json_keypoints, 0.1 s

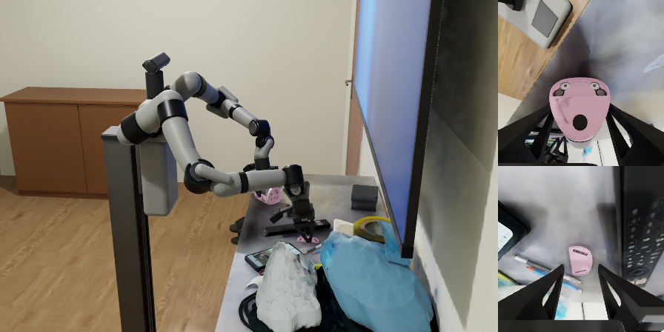R 517 -173 19, 24 -1 -97, 0 100 -1, 56. L 362 138 38, 19 -18 -97, 73 68 2, 76. Camera 467 -1758 836, -9 94 -34, 100 9 0
{"right": {"points": [487.4, -171.8, 135.1, 516.6, -211.0, 19.2, 516.7, -135.1, 18.4]}, "left": {"points": [338.9, 159.5, 154.1, 396.9, 170.6, 39.1, 326.4, 105.4, 37.4]}}

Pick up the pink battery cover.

{"right": {"points": [487.2, -172.2, 133.1, 516.0, -211.8, 16.9, 516.0, -134.9, 16.2]}, "left": {"points": [338.8, 159.4, 154.2, 381.9, 156.8, 38.8, 341.0, 119.0, 37.9]}}
